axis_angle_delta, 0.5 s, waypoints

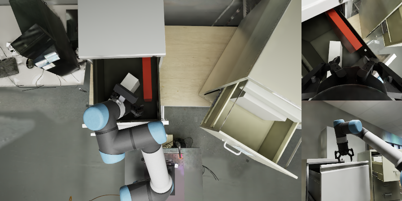R 522 164 652, 22 -33 -92, -58 -80 14, 82. Camera 473 91 1502, 6 0 -100, -1 -100 0

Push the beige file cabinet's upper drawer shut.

position: -8.4 -12.8 4.2; rotation: -0.21 -0.81 0.54 9.8; gripper: 3.7
